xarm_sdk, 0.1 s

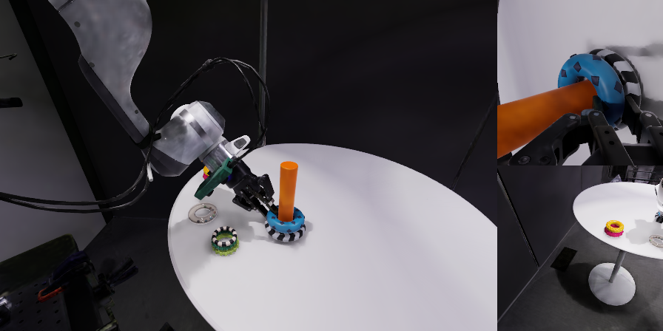R 597 -134 45, 25 -69 -68, -24 63 -74, 28. Camera 252 -417 428, 60 64 -48, 72 -69 -2
arm.set_servo_cartesian([597.1, -133.5, 44.7, -132.5, -0.5, -159.6])
arm.set_gripper_position(274)

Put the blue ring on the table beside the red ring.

arm.set_servo_cartesian([592.5, -131.1, 87.2, -132.7, -0.5, -159.9])
arm.set_gripper_position(0)
